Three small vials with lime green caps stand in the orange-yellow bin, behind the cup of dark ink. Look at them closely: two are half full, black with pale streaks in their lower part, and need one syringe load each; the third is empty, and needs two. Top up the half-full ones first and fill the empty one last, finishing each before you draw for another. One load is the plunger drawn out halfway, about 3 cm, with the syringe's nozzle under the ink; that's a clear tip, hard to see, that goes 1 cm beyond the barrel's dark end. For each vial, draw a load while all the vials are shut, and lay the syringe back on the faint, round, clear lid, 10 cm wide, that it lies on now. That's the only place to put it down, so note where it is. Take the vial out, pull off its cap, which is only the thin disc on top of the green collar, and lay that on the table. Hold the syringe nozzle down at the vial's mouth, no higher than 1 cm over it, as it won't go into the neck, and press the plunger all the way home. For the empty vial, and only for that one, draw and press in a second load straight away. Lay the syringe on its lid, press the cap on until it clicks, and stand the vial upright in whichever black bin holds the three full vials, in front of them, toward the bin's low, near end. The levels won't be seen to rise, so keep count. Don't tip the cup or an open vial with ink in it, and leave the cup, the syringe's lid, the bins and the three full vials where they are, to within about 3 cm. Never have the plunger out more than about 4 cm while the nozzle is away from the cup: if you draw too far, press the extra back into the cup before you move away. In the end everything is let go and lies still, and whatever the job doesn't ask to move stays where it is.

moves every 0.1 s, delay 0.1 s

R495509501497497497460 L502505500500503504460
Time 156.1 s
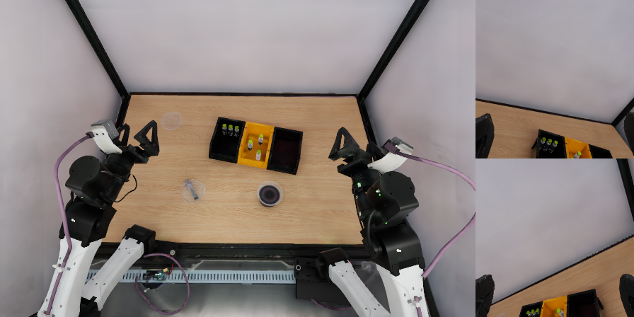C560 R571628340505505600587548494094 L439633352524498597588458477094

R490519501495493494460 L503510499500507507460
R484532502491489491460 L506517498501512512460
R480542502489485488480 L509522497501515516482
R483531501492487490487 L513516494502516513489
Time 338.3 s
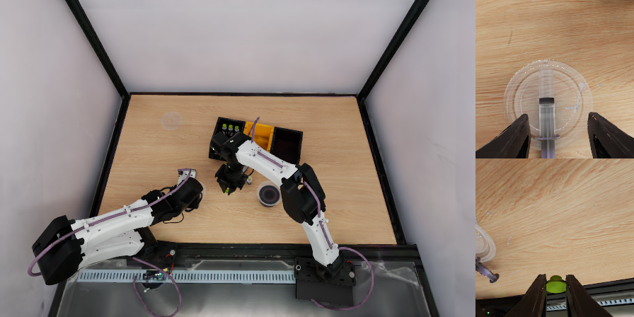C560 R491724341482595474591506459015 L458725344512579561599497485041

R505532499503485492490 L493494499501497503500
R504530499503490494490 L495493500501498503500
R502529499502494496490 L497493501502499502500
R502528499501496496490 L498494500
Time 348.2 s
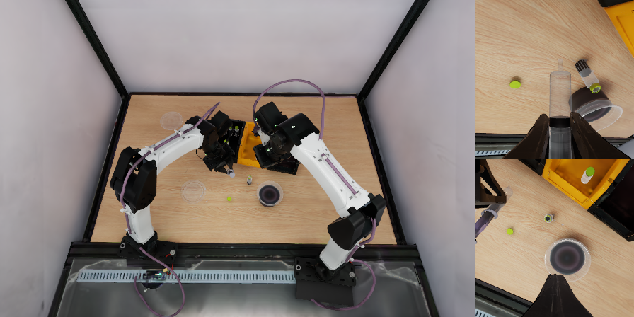C560 R522683353484596522591506542000 L494714359539591485579476556015

R500504502 L530483492470486488490
R500504502 L530482491470486488490
R500503501 L528481491470486489490
R500503501 L522482491475489491490
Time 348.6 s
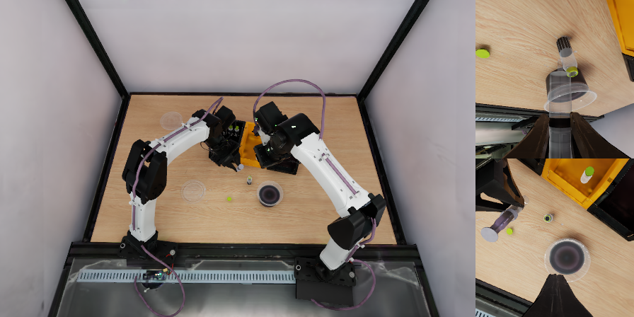C560 R522683353484596522591506541000 L502712361551581472569481570015

R499503501 L519484491477490492490
R499503501 L517485491479491492490
R499503501 L516486492479491493490
R500501500 L515487494482493493490
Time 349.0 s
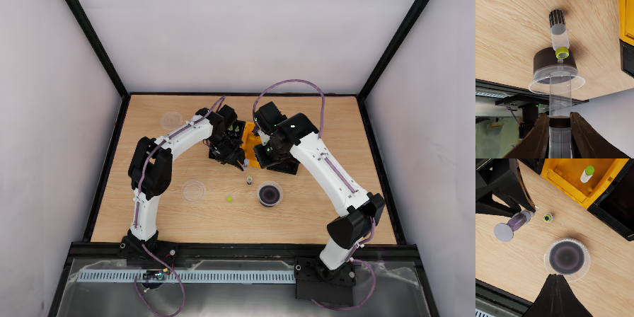C560 R522684353485597521591505541000 L507710360560571463560490579015

L514490496485494494490
L512492497488495494490
L512494498490496495490
L511496498491497495490
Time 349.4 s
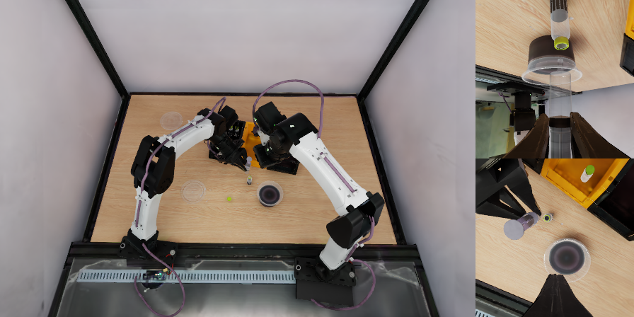C560 R522684353485597521591505541000 L510710360563567461557495582015

L509496496491498496490
L507495495492498497490
L505493495493499498490
L505493494493499498490
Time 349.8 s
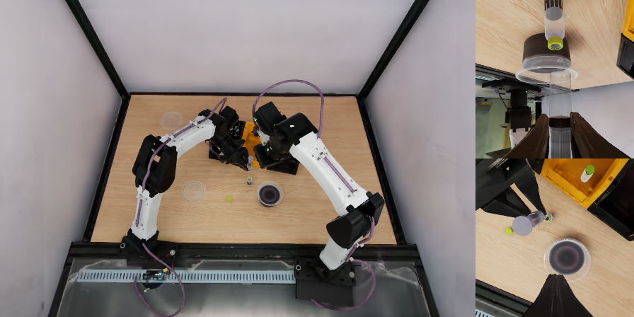C560 R522684353485597521591505541000 L511711361565565460555496583015

L504493494494499498490
L504493494494499498490
L504493495494499498490
L503495495496500499490
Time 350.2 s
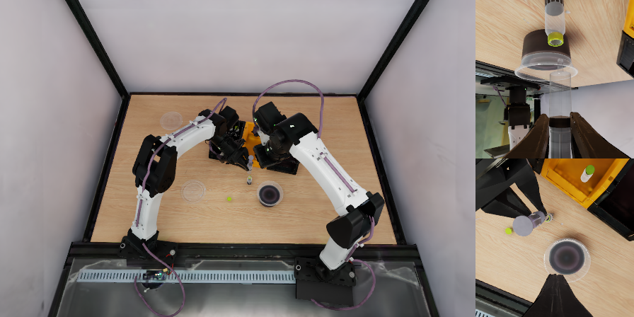C560 R522684353485597521591505541000 L511711360566563459555497584015

L502496496497500499490
L500498497
L500499497
hold
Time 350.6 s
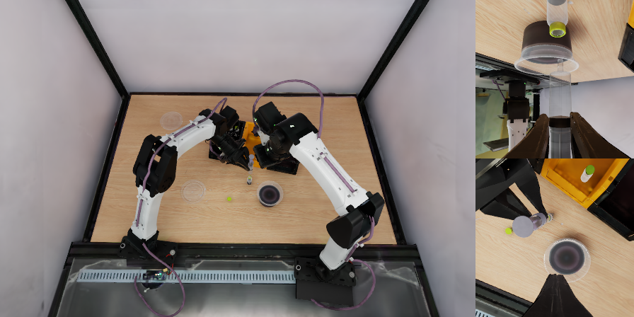C560 R522684353485597521591505541000 L512709360567561458554499584015

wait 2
R495501503 L500503500
R490503507 L500505500
R483505511 L500508500
R479506514 L500510500
R479507514 L500511500
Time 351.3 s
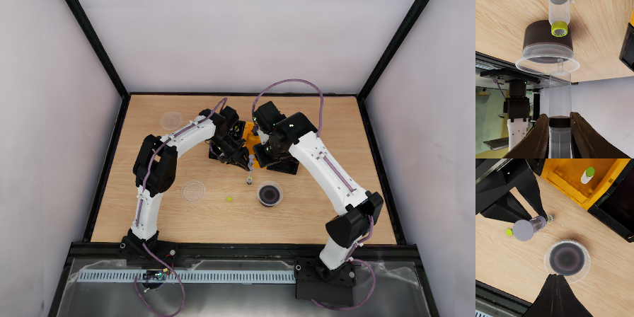C560 R521684354484596521591506541000 L512709360567561458554499584015

R480507511 L499512500
R482505510 L499512500
R483503510 L499512500
R484504510 L500513500
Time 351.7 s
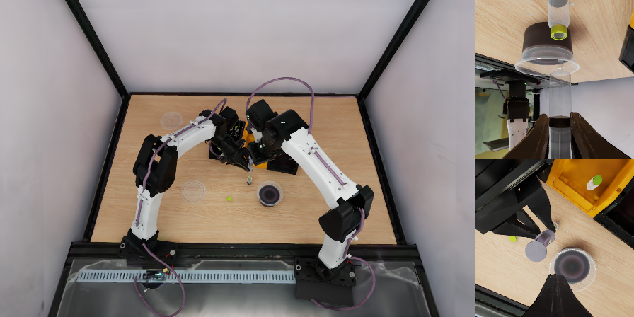C560 R517685357484597520591506542000 L512710360567561458554499584015

R485505510 L500513500
R485506509 L500513500
R486505509 L499512500
R488504507 L499511499
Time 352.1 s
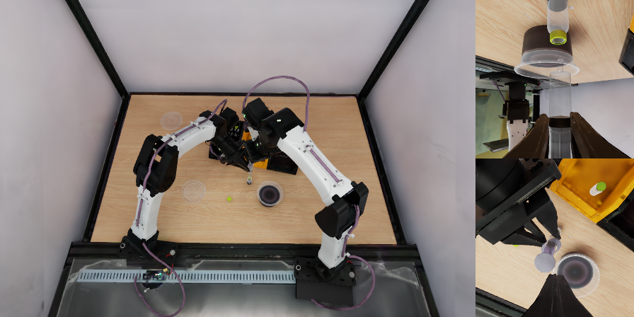C560 R514686358484597520591506542000 L512712360567561458554499584015

R490503506 L499510499
R493503504 L499509499
R493503504 L499508500
R493503504 L500508500
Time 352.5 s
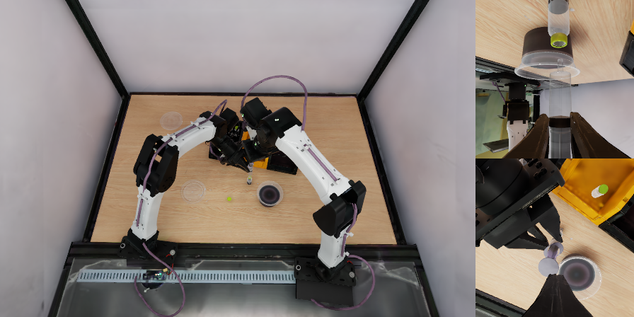C560 R514686359484597520591506542000 L512712360567561458554499584015

R493503504 L500507500
R494503504 L500505500
R496502503 L500503500
R499500503
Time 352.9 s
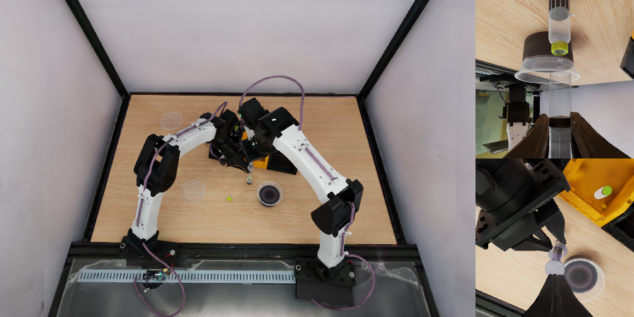C560 R512687359484597520591507541000 L512714359567561458554499584015

R500499502
R501499501
hold
hold
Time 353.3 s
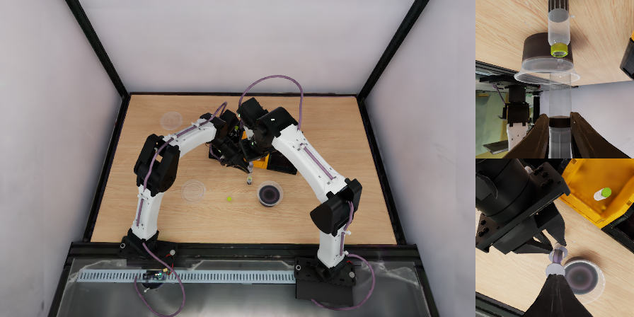C560 R512687360484597521591506541000 L512714360567561458554499584015

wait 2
R500505499
R500510499
R500514499
R500514499
R500510499
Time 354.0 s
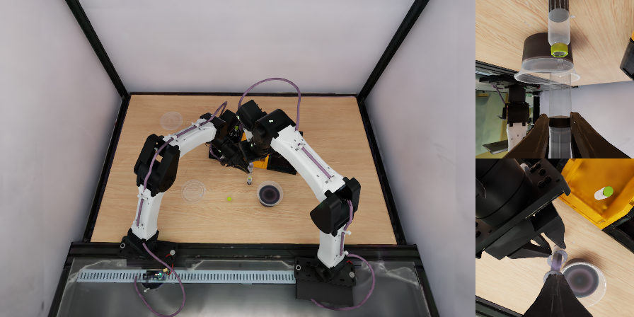C560 R512691360485597520591506541000 L512714360567561458554499584015

R500507499
R501508498 L500498500
R501510498 L501496500
R501512498 L501496500
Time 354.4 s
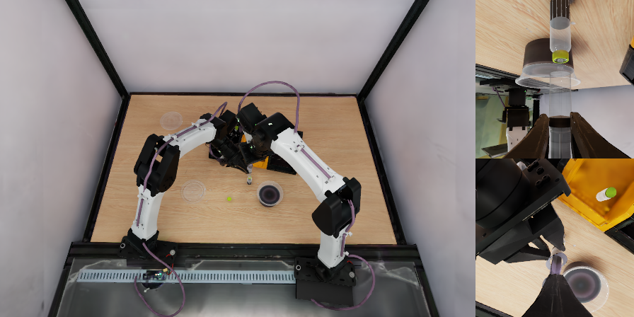C560 R511693361484596522591506541000 L511715360566563458554499584015

R501515498 L502495499
R501516498 L502495499
R501516498 L502495499
R501514498 L502495499
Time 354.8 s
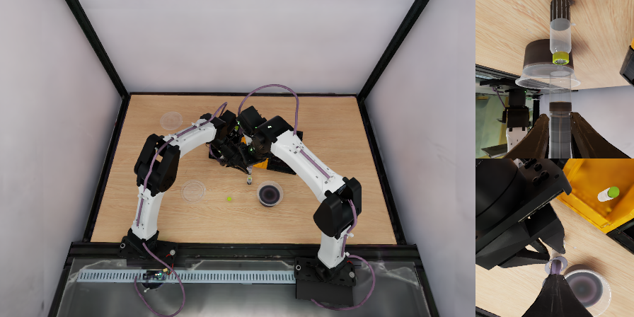C560 R511697361484596521591506541000 L511715360566563458554500584015

R502513497 L502495499
R502511497 L502495499
R502511496 L502495500
R503511496498500499500 L502495499
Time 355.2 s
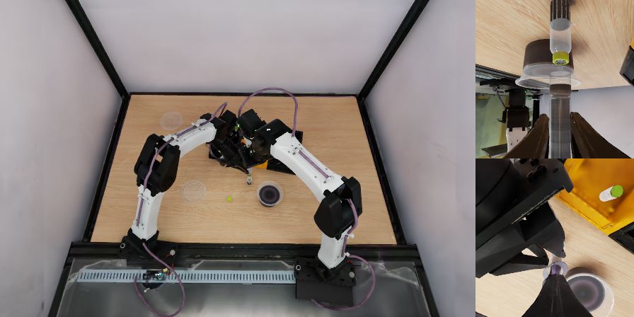C560 R511699361484596522591506541000 L511715360566563458554500584015

R503511496 L502495500
R503509496 L501496500
R503509495 L501496500
R503508495 L501497500
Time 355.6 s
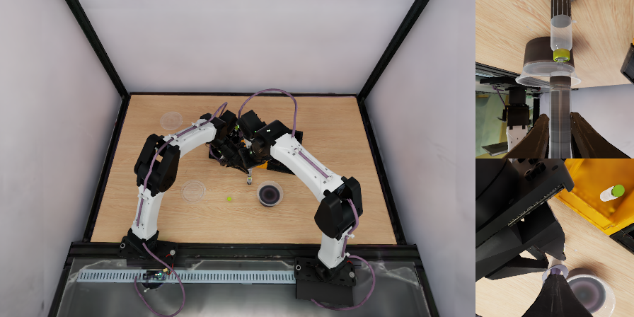C560 R511700361484596522591506541000 L512715359566562458554500584015

R503508495 L501497500
R503507496 L501498501
R503507496 L500498501
R503507496 L500498501
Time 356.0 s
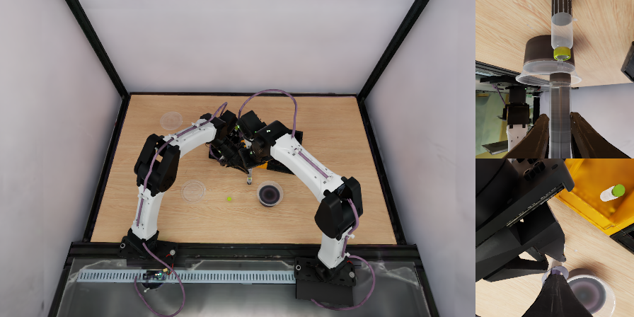C560 R511700361484596522591506541000 L512715359566561457554500584015

R503506496 L500498501
R503506496497500498500 L501498501
R503506496497500498500 L501498501
R503506496497500498500 L501498501
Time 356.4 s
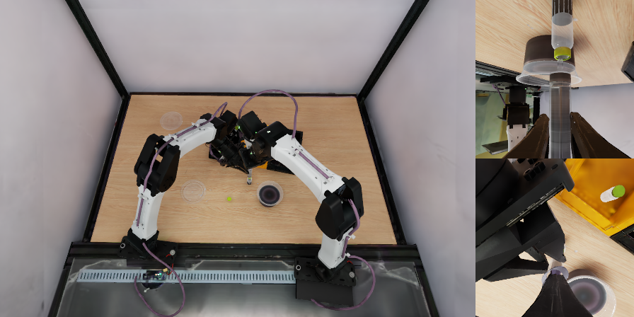C560 R511700361483596523591506541000 L511715359566562457554500584015

R503506496497500498500 L500498501
R503506496497500498500 L501498501
R503506496497500498500 L501498502
R502506497497500498500 L501498501
R502506497 L501498502
R502505497 L501498501
R502505497 L501498501
R502505497 L501498501
R502505497 L501498501
R502505497 L501498501
R502505497 L501498501
R502505497 L501498501
R501498498 L501498501
R501490499
R510483493
R519478486
R529479477 L498504498
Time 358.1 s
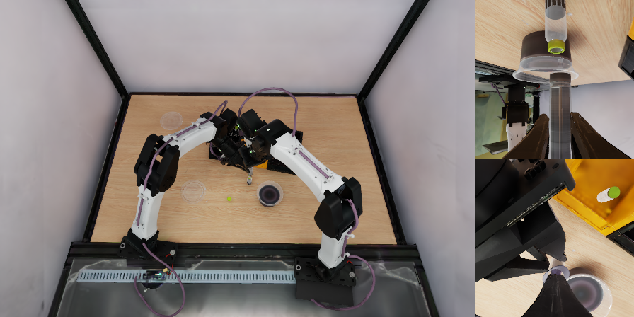C560 R512699361485596522591505541000 L512713360567561458554498584015

R538477470 L497505498
R541477470 L496506499500500503490
R532480474505495504536 L493499499501500505490
R523485477509491506536 L490490499502500506490
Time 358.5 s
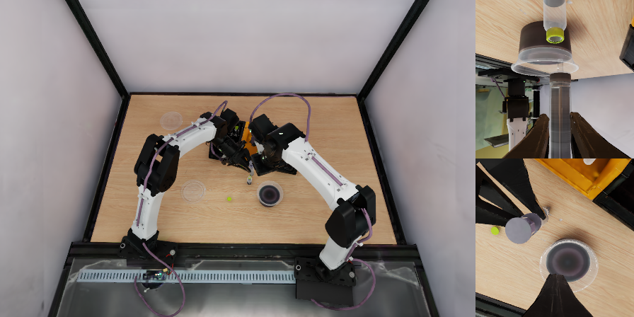C560 R523698352490598516592504539004 L513712359569558457554498584015

R520493475511486506527 L484489498508503509490
R517495479514484508500 L479492496514506511490
R509491491514486508500 L478500496513506512490
R508491492515485508500 L475512496514507514490
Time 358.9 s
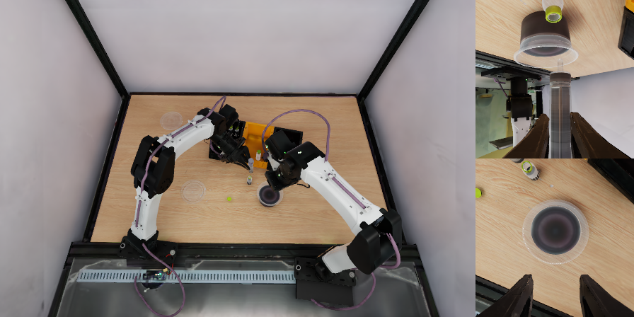C560 R534701339488598516588503547035 L512706359568561459557492582015

R508492492516484509500 L472520497515508516490
R511496488515485508500 L472524496515508516490
R514495485516484508500 L469525495516508517490
R513494486517482508500 L467527493517509517490
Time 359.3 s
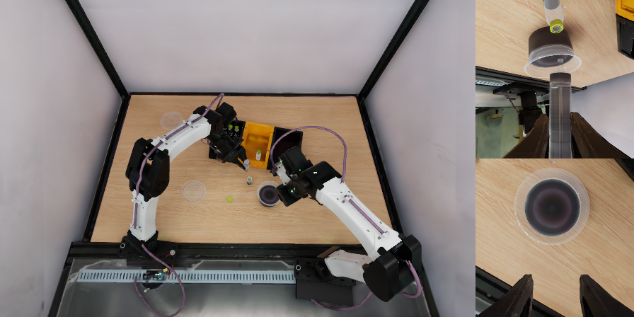C560 R540705331483597520583502556035 L507705359562570464562484577015

R512496487516483508500 L469527494516508517490
R504491496513486507500 L467528495519510518490
R495486506511490506500 L466528497522511518490
R489484512509492505500 L463529497524512519490
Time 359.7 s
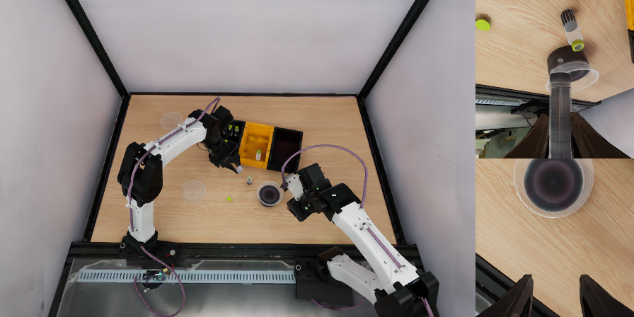C560 R547708324478594525576501565035 L501708356553579470569480569015

R490486513508495505500 L461529499526513519490
R491486512507496505500 L461528501527513519490
R491486512507496505500 L461529503528513520490
R493486510506497504500 L461528504528512520490
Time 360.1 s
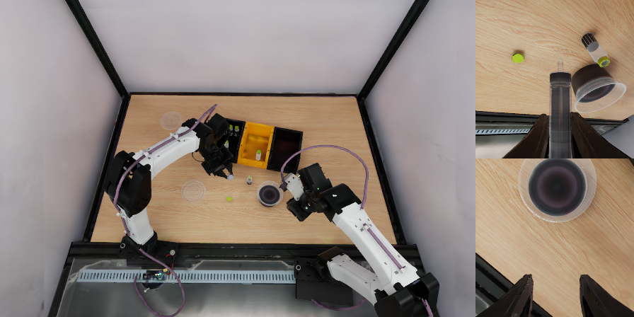C560 R546708325476593526573500568035 L492711352542589482579474555015

R495488509505499503500 L462527506528512520490
R496489507504500502500 L461526508529512519490
R498492505503500501500 L461525509529512519490
R499495502 L461525509529512519490
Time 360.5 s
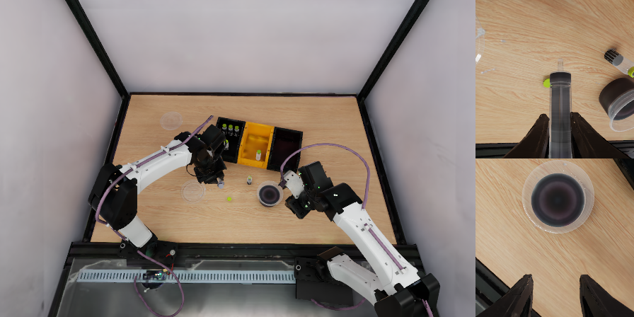C560 R544705327472591530572499569035 L483716349530595500589472536015

L462523510530512520490
L463522511530511520490
L463521512530511519490
L462519513530510519490
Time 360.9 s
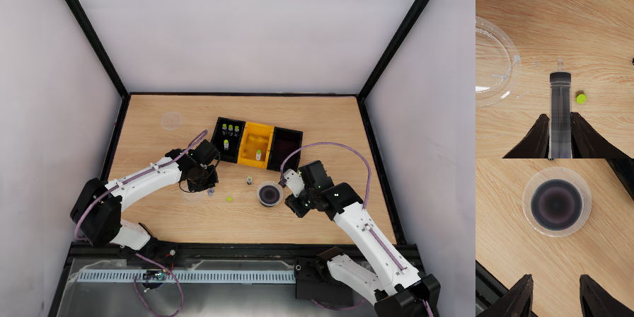C560 R544704328472591530572499569035 L474720347522596519595475517015

L462518513531510519490
L464515513530509519490
L468513514528508518490
L471510516525505516490
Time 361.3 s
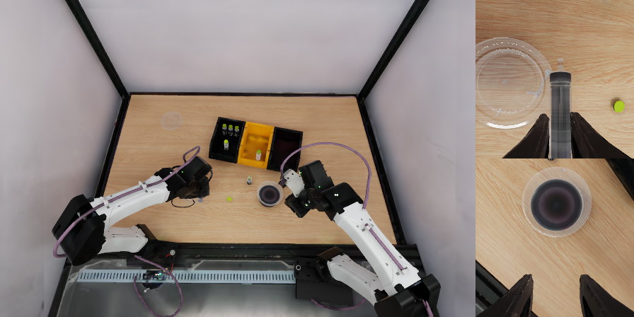C560 R544704328472591530572499569035 L467724345518592535598481502015

L477508516519502514490
R501501499 L479507515517501513490
L480507513515500512490
L479509510515500512490
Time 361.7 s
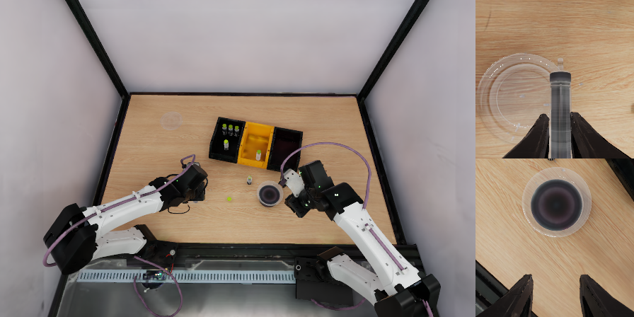C560 R544704328472591530572499569035 L463725346516587547599486492015

L478508509515500512490
L478507510515500512490
L478507510514500512490
L481506511512498511490
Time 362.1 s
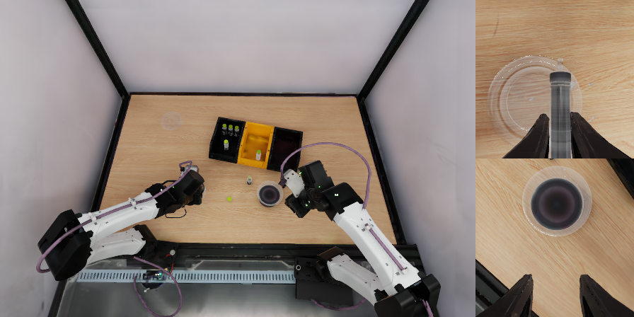C560 R544704327472591530572499569035 L461726346516583553599490487015

L484505510510497510490
L486505510508496509490
L486505509507495509490
L485506509506495509490
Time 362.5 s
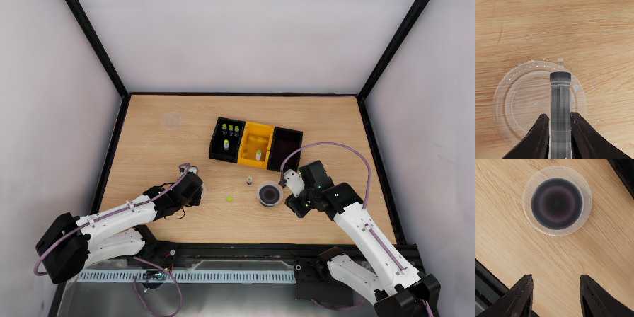C560 R544704327472591530572499569035 L460726346516581556598491485015

L485506508506495509490
L485506508505495509490
L487504507505496507490
L491501506504496505490
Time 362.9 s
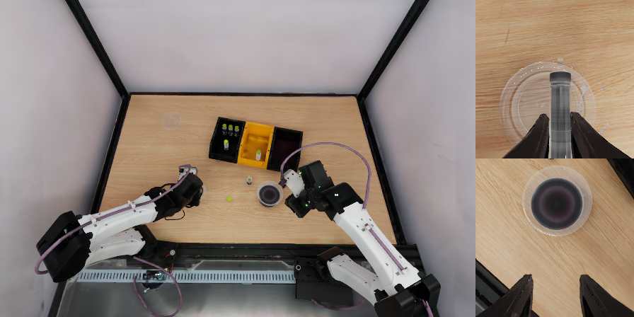C560 R544704327472591530572499569035 L459727347512581558599496486015

L494498505504497503490
L496498503502498502490
L498499501
hold
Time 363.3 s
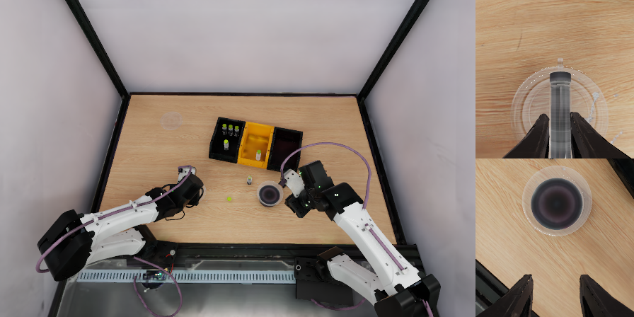C560 R544704327472591530572499569035 L457727348507579561599500488015

hold
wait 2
L501506500
L501511500
L501511500
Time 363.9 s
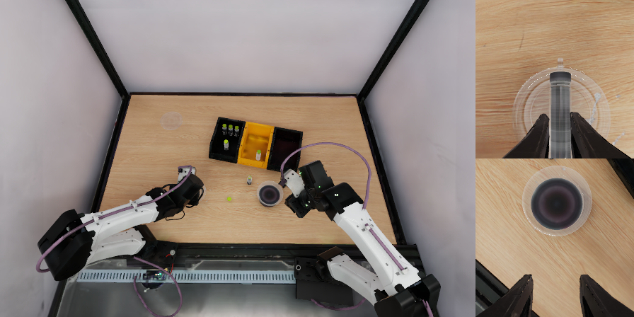C560 R544704327472591530572499569035 L457728348506579561599501488015

L501511500
L502509501
L502508501
L501509500
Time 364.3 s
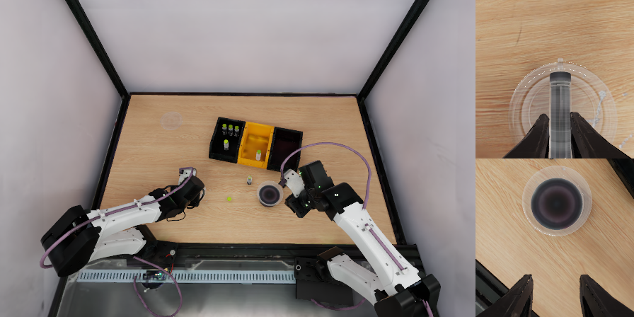C560 R544704327472591530572499569035 L456731348506579560599502488015

L502508500
L502509501
L502508501
L502505501
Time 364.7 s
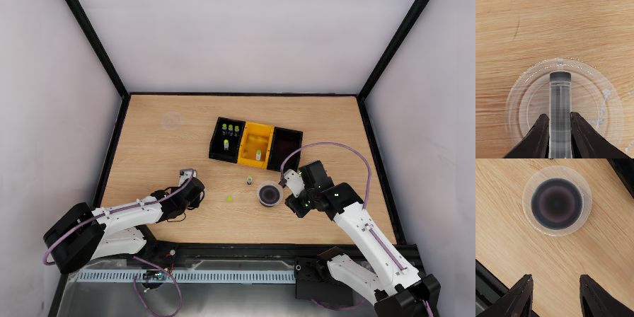C560 R544704327472591530572499569035 L456734348506580560599502488015

L502502501
hold
hold
L500502499
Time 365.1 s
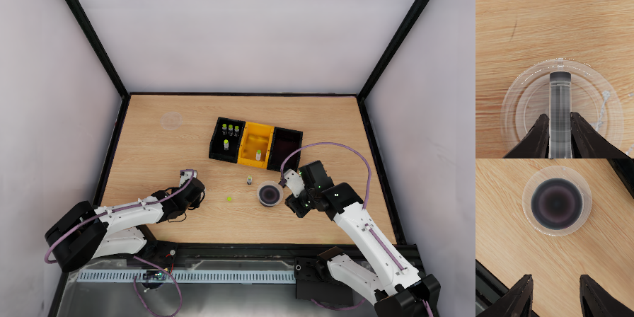C560 R544704327472591530572499569035 L457734349507579561599501488015

L500502499
hold
hold
hold
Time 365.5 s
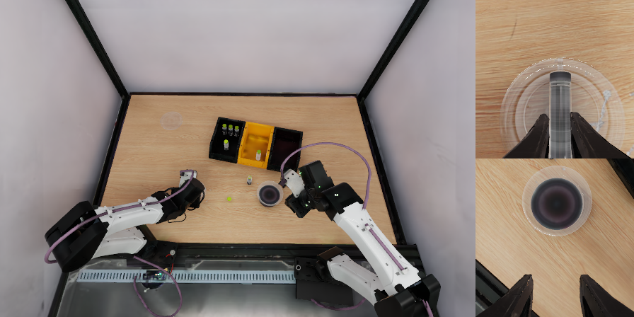C560 R544704327472591530572499569035 L457735348507579561599501488015

L501500499499500500524
L501500499499500500524
L501500499500500500521
hold
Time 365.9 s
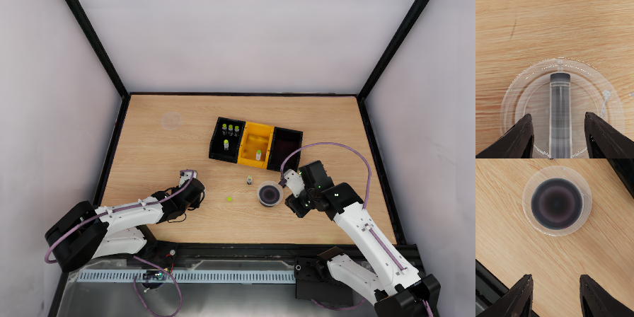C560 R544704327472591530572499569035 L457735348507579561599500488037

hold
hold
L500494500
L500488501
